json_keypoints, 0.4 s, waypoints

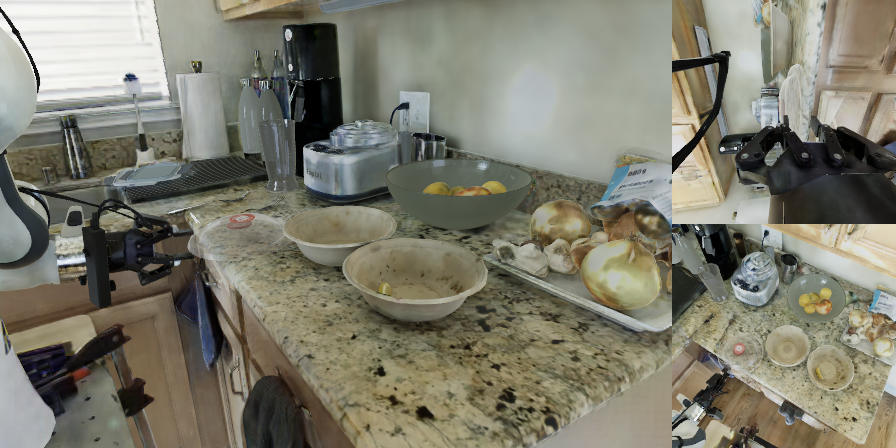R 324 366 16, 99 -10 -12, -12 1 -99, 44. Camera 108 -485 360, 52 78 -36, 82 -57 -5
{"arm": {"points": [205.1, 378.1, 30.1, 327.4, 365.6, 47.9, 319.9, 366.0, -15.9]}}

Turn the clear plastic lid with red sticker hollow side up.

{"arm": {"points": [217.6, 380.7, 23.7, 337.5, 368.8, 18.6, 334.0, 368.9, -5.8]}}
